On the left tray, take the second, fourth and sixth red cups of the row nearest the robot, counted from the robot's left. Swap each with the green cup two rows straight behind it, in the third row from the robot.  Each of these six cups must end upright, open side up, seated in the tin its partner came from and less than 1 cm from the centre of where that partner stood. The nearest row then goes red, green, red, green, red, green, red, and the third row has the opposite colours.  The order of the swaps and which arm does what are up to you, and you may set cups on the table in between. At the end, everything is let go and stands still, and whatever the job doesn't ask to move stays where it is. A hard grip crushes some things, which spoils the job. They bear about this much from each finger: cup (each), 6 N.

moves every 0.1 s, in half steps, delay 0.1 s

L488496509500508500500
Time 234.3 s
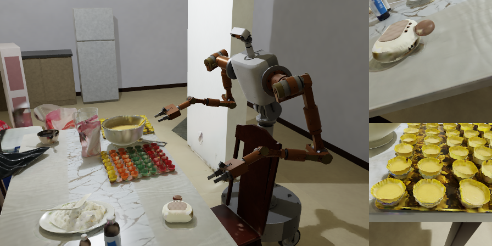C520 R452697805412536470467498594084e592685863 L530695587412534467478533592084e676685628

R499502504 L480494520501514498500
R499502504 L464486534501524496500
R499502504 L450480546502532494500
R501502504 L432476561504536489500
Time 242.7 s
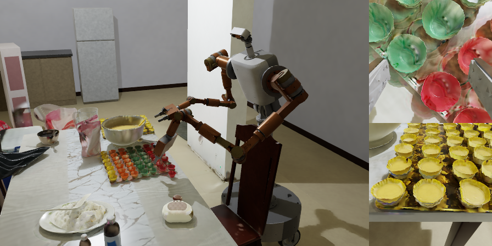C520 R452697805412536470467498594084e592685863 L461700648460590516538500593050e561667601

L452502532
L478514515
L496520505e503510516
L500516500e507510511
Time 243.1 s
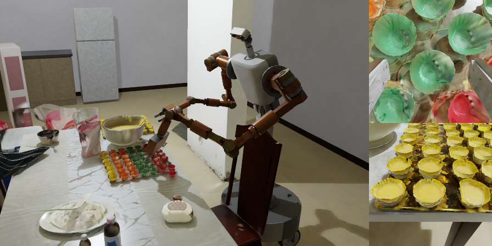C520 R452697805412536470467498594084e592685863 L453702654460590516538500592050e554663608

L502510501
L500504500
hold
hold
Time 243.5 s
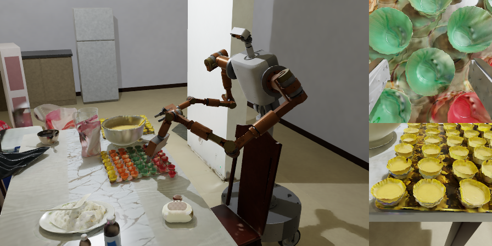C520 R452697805412536470467498594084e592685863 L453704654461590517538500592050e555665610

hold
L500516500
L499534502
L501534503
L502526501
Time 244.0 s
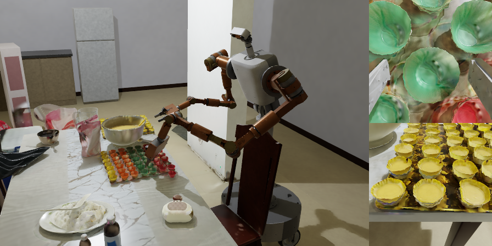C520 R452697805412536470467498594084e592685863 L453708654460590517538500592050e555666610

L500516500
L500508500
L500504500500498500487
L500502500500498500487
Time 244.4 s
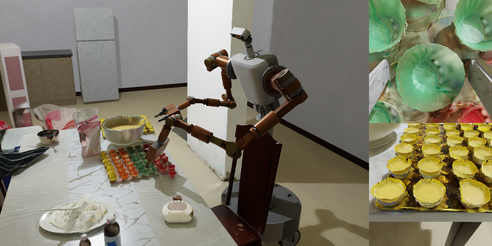C520 R452697805412536470467498594084e592685863 L453711654460590517538500592046e556667610

L500500500500500500495
hold
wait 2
L500486500
L500472500
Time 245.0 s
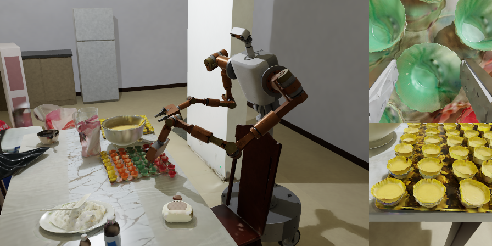C520 R452697805412536470467498594084e592685863 L453711654461590516538500592039e556667610

L500460500
L500452500
L498470499
L498492499
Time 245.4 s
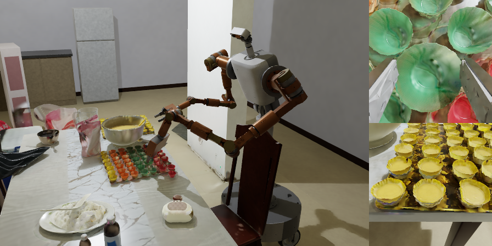C520 R452697805412536470467498594084e592685863 L453703655460590516538501592039e554665610

hold
hold
L526500509
L553500519
L587502531
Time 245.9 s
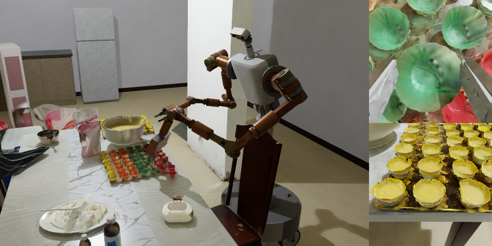C520 R452697805412536470467498594084e592685863 L456702656460590516538500593039e556666609

L610504542
L587512531
L555518520
L526526509
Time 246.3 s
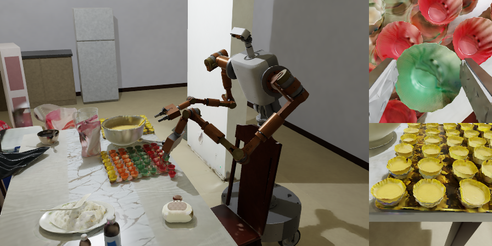C520 R452697805412536470467498594084e592685863 L475703663460590516538500592039e566675609

L506532502
L500530500
L500526500
L500516500
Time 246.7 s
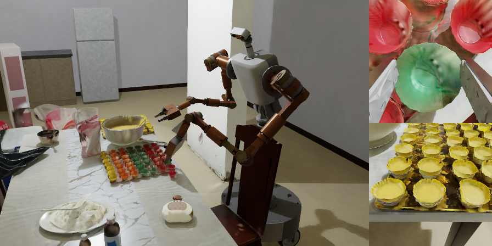C520 R452697805412536470467498594084e592685863 L477709664460590516538500593039e570677609

L501508498e506506508
L500504500500500500512e505506510
L501502503500500500512
hold
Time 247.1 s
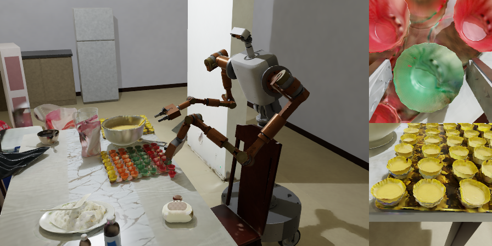C520 R452697805412536470467498594084e592685863 L477711664460590516538500593049e571678610

hold
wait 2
L500480500
L500458500
L503458480
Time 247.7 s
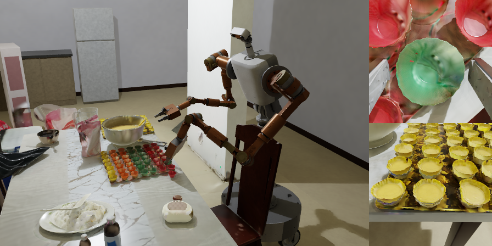C520 R452697805412536470467498594084e592685863 L477709663461591515538501593050e571678609

L508468458
L515478429
L519484411
L521494406
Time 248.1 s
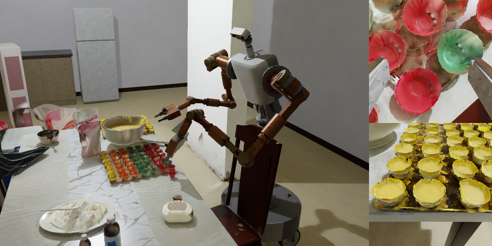C520 R452697805412536470467498594084e592685863 L479702652460590516538501593050e571676603

L523500406
L518504432
L512508455
L505516480
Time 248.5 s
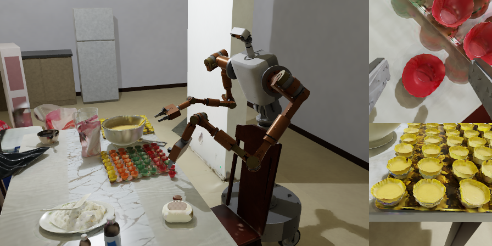C520 R452697805412536470467498594084e592685863 L483702635460590515537501593050e578676592

L502524494e512512508
L500516500e507510511
L500510500
hold
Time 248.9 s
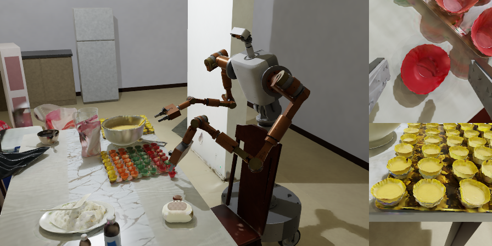C520 R452697805412536470467498594084e592685863 L484705634461590516538500593050e581678592

hold
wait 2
L498516499
L496532499
L498532499
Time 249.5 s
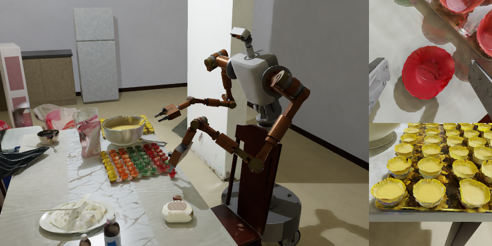C520 R452697805412536470467498594084e592685863 L483708634460590516538500593050e582678592

L500526500
L502516501
L502508501
L500504500500502500488
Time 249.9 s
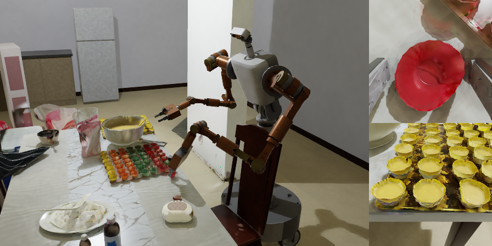C520 R452697805412536470467498594084e592685863 L483712634460590516538500593050e584679592

L499502502501502498488
hold
hold
hold
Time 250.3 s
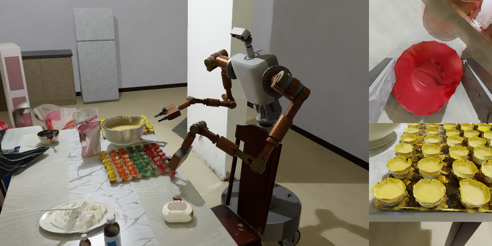C520 R452697805412536470467498594084e592685863 L483713634460590516538500592040e584679592

hold
L500486500
L500472500
L500454500
L500440500
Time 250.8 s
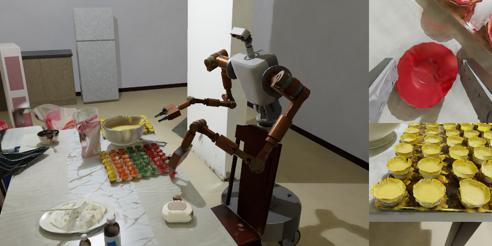C520 R452697805412536470467498594084e592685863 L483709634461591516539500592040e582678592

L498462499
L498490499
hold
hold
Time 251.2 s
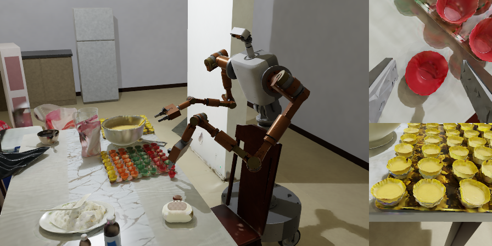C520 R452697805412536470467498594084e592685863 L483702634460590516539500592040e579676592

L500498500500498500511
L500498500500498500511
L500508500
L500518500
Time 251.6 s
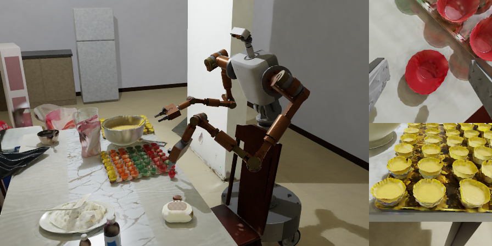C520 R452697805412536470467498594084e592685863 L483702634461590516538500592050e579676592

L500516500
L500510500
hold
hold
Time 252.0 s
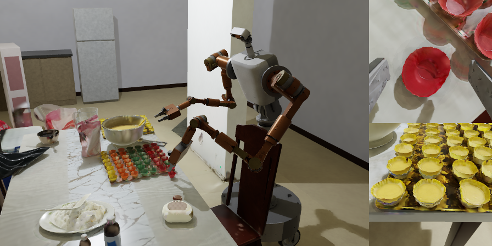C520 R452697805412536470467498594084e592685863 L483705634461591517538499593050e580677592

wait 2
L498518499
L498534499
L501532498
L500526500
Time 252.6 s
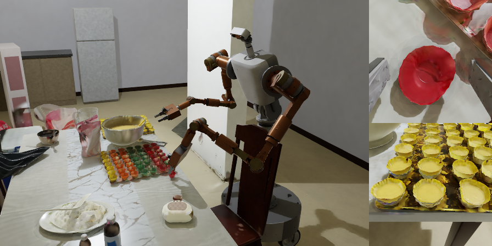C520 R452697805412536470467498594084e592685863 L483709634461591516538500593050e582678592

L500516500
L502510501
L500504500500500500486
L500502500500500500486
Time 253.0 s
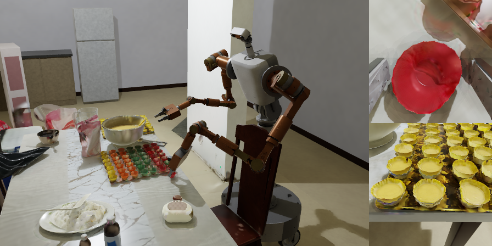C520 R452697805412536470467498594084e592685863 L483713634461591516538499593046e583679592

hold
hold
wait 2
L500486500
L500472500
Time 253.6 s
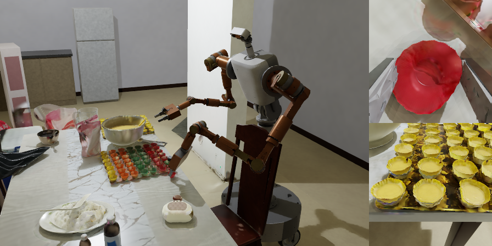C520 R452697805412536470467498594084e592685863 L483713633461591516538500593039e583679592

L500454500
L500438500
L498462499
L498492499
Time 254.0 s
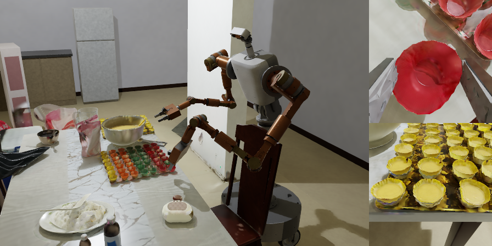C520 R452697805412536470467498594084e592685863 L483703634461590516538500592039e579677592

hold
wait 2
L478498513
L458498529
L429496551
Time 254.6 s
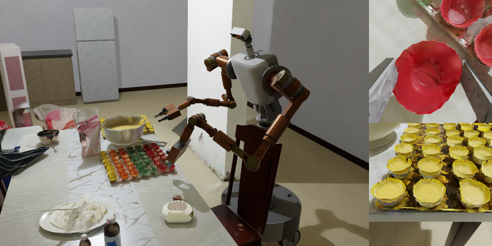C520 R452697805412536470467498594084e592685863 L480703635461591516538500593039e576675594

L407496564
L403494569
L404496568
L429502551
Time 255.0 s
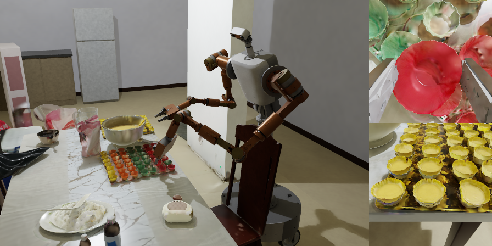C520 R452697805412536470467498594084e592685863 L461703648461591516538499593039e562670605

L454508534
L478522515
L495530502
L500530500
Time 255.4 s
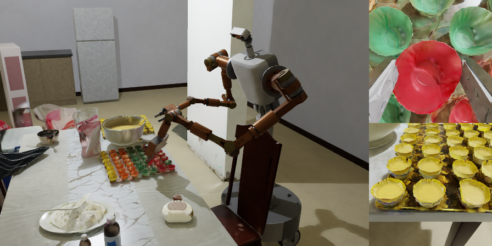C520 R452697805412536470467498594084e592685863 L452706654461590517537499593039e555666612

L500526500
L500516500
L500508500
L500504500500502500512
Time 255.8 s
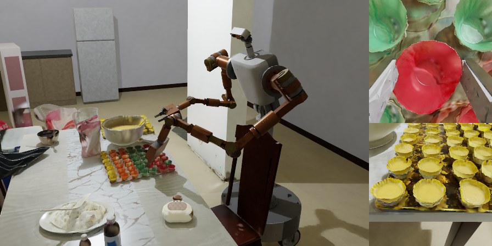C520 R452697805412536470467498594084e592685863 L453710654461591517537499593039e556667612

L500502500500502500512
hold
hold
hold
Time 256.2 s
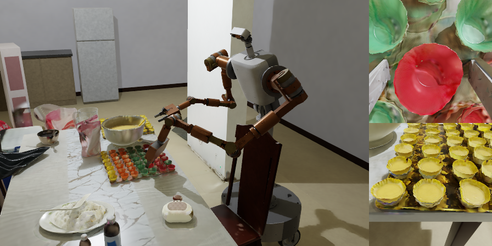C520 R452697805412536470467498594084e592685863 L452711654461591517538500592050e556667612

hold
L500480500
L500458500
L510456525
L519460547
L532470577
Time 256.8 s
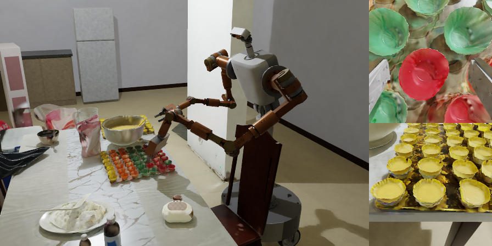C520 R452697805412536470467498594084e592685863 L454703657461591516538500592050e555666614

L543480600
L546490608
L547498606
L536504579
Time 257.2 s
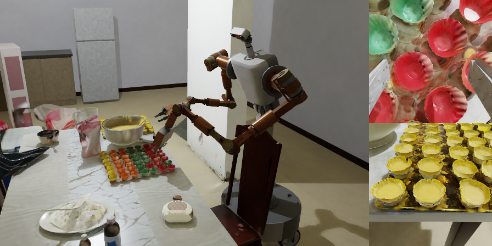C520 R452697805412536470467498594084e592685863 L463700678461591516538500592050e555668623

L522508550
L511516523
L502522507
L500518500
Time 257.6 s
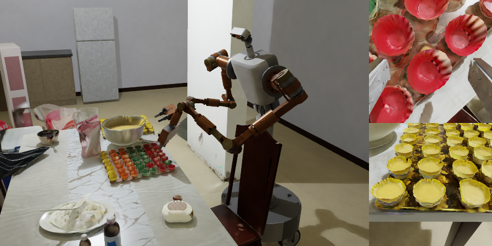C520 R452697805412536470467498594084e592685863 L467702688461591517539500592050e556670629

L500510500e498496482
L500504500e495494483
hold
hold
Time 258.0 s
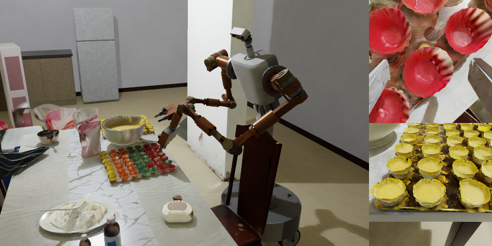C520 R452697805412536470467498594084e592685863 L467704688462591517539499592050e557670628

hold
L500516500
L500532500
L500532500
L502526501
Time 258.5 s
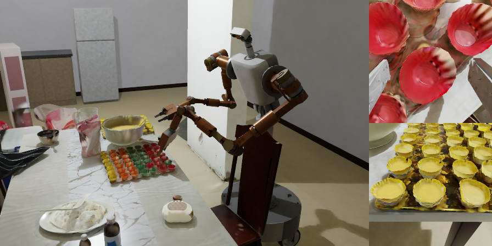C520 R452697805412536470467498594084e592685863 L467708688461591517539499592050e557671627

L503516499
L501510498e498496487
L500504500500500500486e494494487
L500500500499500502486
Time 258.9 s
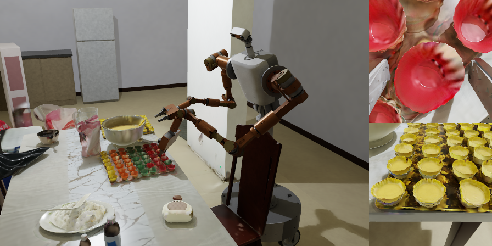C520 R452697805412536470467498594084e592685863 L467711688461591516539500592046e558672626

L500500500500500500495
hold
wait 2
L500486500
L500472500
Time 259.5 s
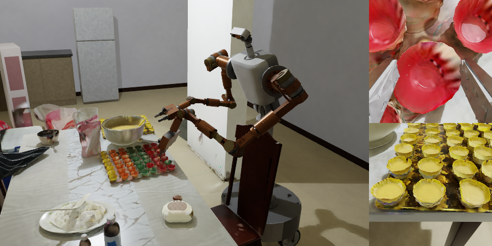C520 R452697805412536470467498594084e592685863 L467711688461591516539500592038e558671626

L500460500
L498452499
L497470501
L500492500
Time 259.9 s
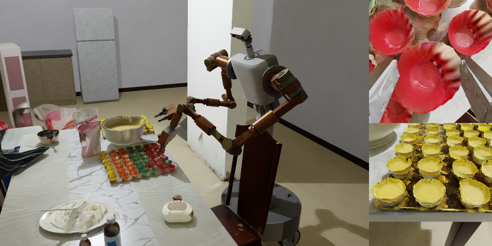C520 R452697805412536470467498594084e592685863 L467703688461591516539500592038e555669626

hold
hold
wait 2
L506502479
L514504456
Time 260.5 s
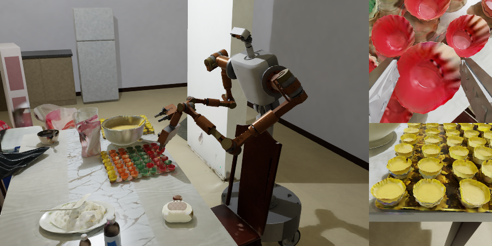C520 R452697805412536470467498594084e592685863 L467702687461591516539500592038e556669625

L522504425
L528502404
L531502396
L531502396
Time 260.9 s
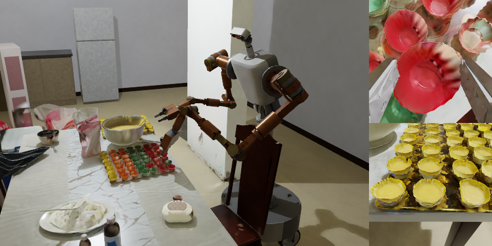C520 R452697805412536470467498594084e592685863 L472702670461591516538500592038e562672613

L531502396
L533502397
L533502397e553512440
L531502396e556510444
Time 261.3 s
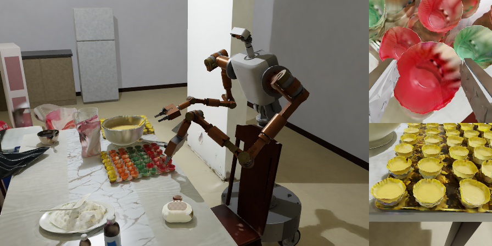C520 R452697805412536470467498594084e592685863 L479702648461591516538500592038e571674598

L522516425
L516528450
L508534477
L502536494
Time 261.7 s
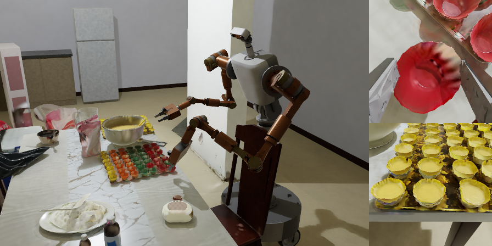C520 R452697805412536470467498594084e592685863 L483706634461591516538500592038e580676590

L502530501
L502524501
L500516500
L500510500
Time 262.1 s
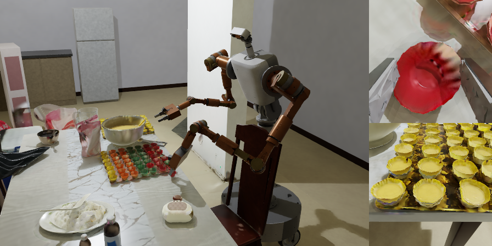C520 R452697805412536470467498594084e592685863 L483712634461591517538499592038e583677590

L500504500499500502513
L500502500499500502513
hold
hold
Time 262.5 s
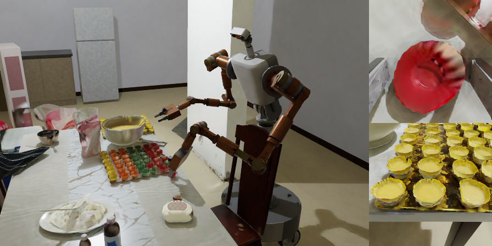C520 R452697805412536470467498594084e592685863 L483713634461590516538500593051e583677590

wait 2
L500472500
L500446500
L483446519
L466454537
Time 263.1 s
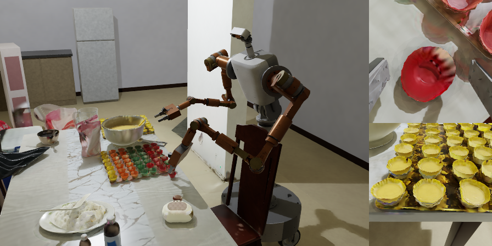C520 R452697805412536470467498594084e592685863 L483706634460590516538501592051e580676591

L444464561
L427474578
L423484585
L424492583
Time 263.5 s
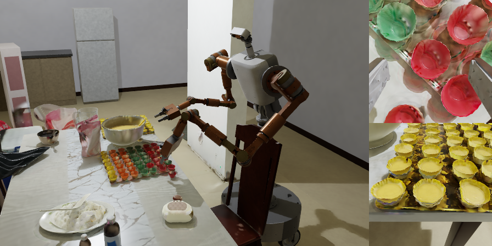C520 R452697805412536470467498594084e592685863 L470700648461590516539500592051e566671600

L425496584
L425496584
L425496584
L425496586e443454588
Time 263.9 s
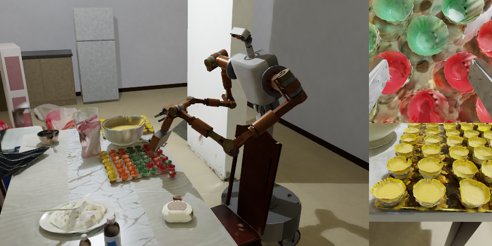C520 R452697805412536470467498594084e592685863 L454700666461591516539500592051e552664615

L445498563e461464569
L466502543
L483512519
L495520502
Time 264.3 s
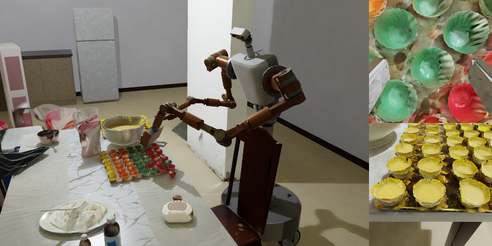C520 R452697805412536470467498594084e592685863 L444701677461590516538500593051e545658628

L500516500
L500510500
L500504500
Le497494490
